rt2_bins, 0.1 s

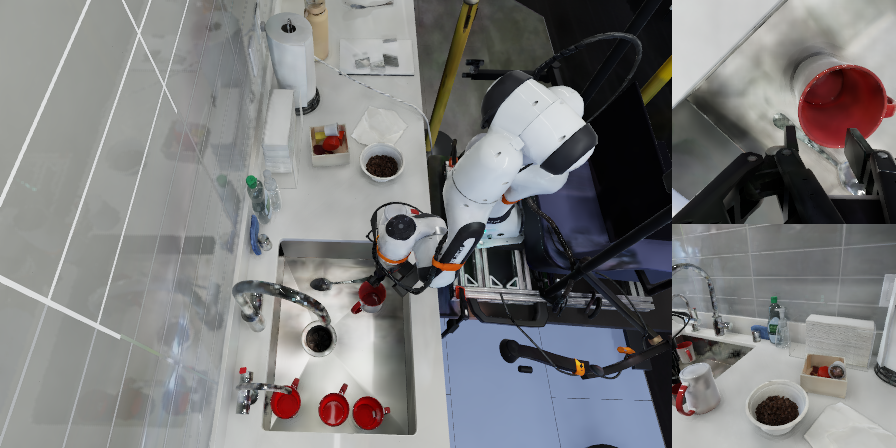R 306 212 9, 3 1 -100, 65 76 3, 38. Camera 419 673 1262, 3 -45 -89, -100 -7 0

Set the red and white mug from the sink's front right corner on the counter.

0 127 128 126 130 128 130 145
